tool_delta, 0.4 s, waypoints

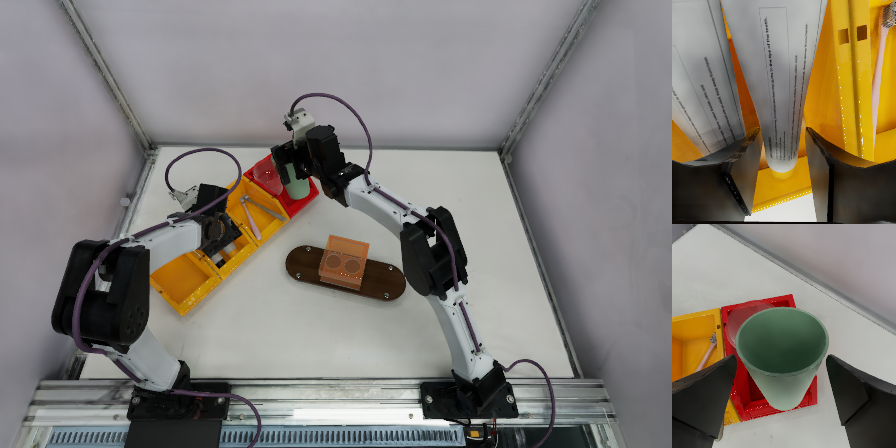R -94 700 662, -58 35 74, 79 1 61, 90. L -269 825 491, -21 83 53, 78 -19 60, 40. Camera 862, 2 83 55, 100 -3 0

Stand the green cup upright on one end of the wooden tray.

R475500524501493499501 L500500500500500500499
